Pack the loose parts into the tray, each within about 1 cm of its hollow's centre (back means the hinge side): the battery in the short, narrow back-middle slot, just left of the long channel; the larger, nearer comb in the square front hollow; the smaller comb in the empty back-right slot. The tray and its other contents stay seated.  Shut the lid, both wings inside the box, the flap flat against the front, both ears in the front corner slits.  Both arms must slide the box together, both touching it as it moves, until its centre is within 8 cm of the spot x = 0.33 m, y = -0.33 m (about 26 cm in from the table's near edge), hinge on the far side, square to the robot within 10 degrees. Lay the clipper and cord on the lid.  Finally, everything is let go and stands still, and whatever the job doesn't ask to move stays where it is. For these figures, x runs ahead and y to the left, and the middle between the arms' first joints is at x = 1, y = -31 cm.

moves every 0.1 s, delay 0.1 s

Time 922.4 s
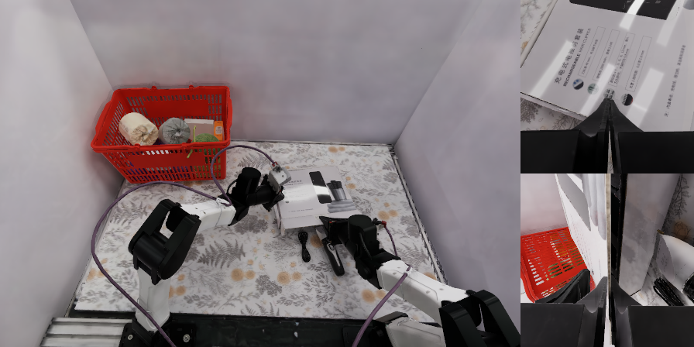C552 R554690357489552585507585448002 L524691379582536545547503412000

R502509495496500498499 L500521490494501504500
R502508495496500499499 L500521490494501504500
R502508496497500499499 L500520490494501504500
R502507496497500499499 L500520491495501504500
R501506496497499499499 L500519491495501504500
R501506497497499499499 L499518491495500504500
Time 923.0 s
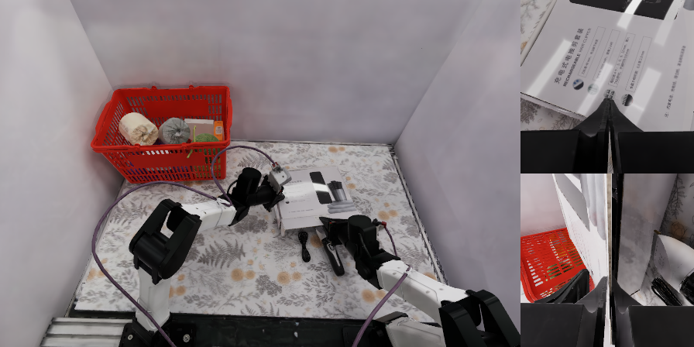C552 R554691356490553584506585447003 L525691379582536545547503412000

R501505497 L498518491495500504500
R501505497 L498518491495500504500
R501505497 L498518491494501503500
R501505497 L498518491494501503500
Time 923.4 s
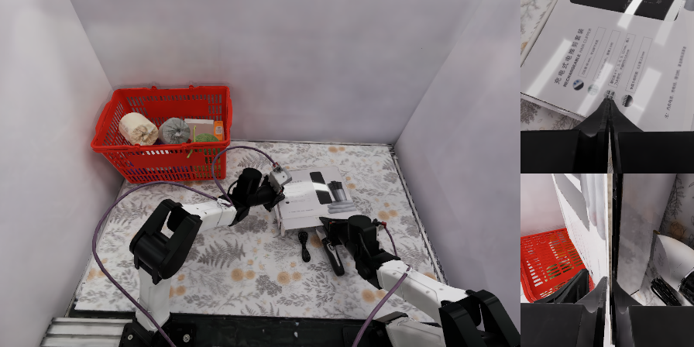C552 R555691356490553584507585447003 L525692379581536545547504412000

R500505497 L498518491494501503500
R500504497 L498518491494501503500
R499503497 L498517491495501503500
R499503498 L498517491495501503500
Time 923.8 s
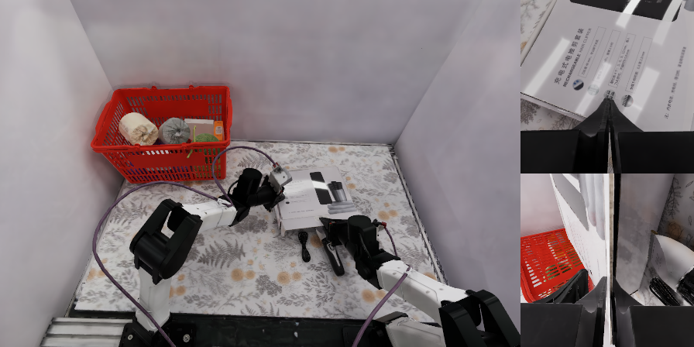C552 R555692356490554584507584446003 L525692379581536545547504412000

R499502498 L497517492495501503500
R499502498 L497517492495501503500
R499502498 L497517492495501503500
R499501499 L497516492495501503500
L497516492495501503500
R499501499 L497516492495501503500
R499501499 L497516492495501503500
R499501499500499499532 L497516492495501503500
R499501499500499499532 L497516492495501503500
